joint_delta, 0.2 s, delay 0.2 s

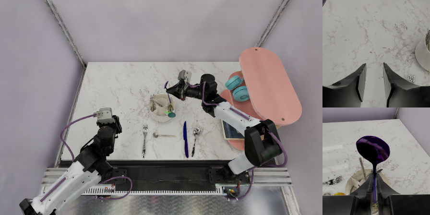R joints 25 90 58 23 -46 -14, 356 -8 252, 31 95 -9, 95 -30 13, 5. L joints -39 24 22 -15 -43 -15, 233 255 196, 97 8 -22, 9 -99 6, 27. Camera -144 24 956, 50 1 -87, 0 -100 -1

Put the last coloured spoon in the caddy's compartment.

R474482440600355399495
